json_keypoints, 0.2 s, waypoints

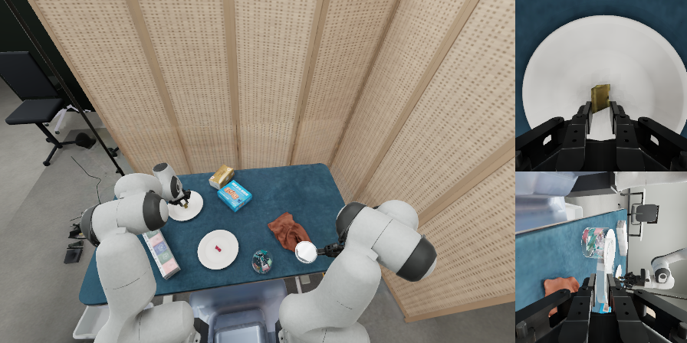R 292 -365 139, 4 94 -34, 2 34 94, 12. L 626 345 33, 3 -10 -99, -50 86 -10, 21. Camera -57 -39 1108, 65 -4 -76, -2 -100 3
{"right": {"points": [286.4, -477.8, 179.5, 291.5, -370.5, 123.6, 292.1, -359.5, 154.0]}, "left": {"points": [621.9, 356.8, 152.8, 615.4, 362.8, 31.4, 635.9, 327.5, 35.5]}}

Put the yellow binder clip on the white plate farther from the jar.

{"right": {"points": [286.5, -477.7, 179.4, 291.6, -368.3, 129.4, 292.0, -361.5, 148.2]}, "left": {"points": [624.5, 357.1, 149.7, 616.9, 368.8, 27.5, 644.1, 322.6, 33.3]}}
